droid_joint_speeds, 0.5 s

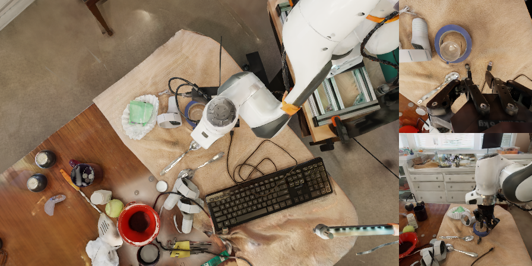R joints 10 9 11 -137 -6 143 -51, 458 172 117, -4 -3 -100, -97 24 3, 35. Camera 555 292 1152, -3 -11 -99, -97 26 0

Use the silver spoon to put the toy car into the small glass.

[-0.01, 0.09, 0.00, 0.03, 0.00, 0.07, -0.18, 0.60]
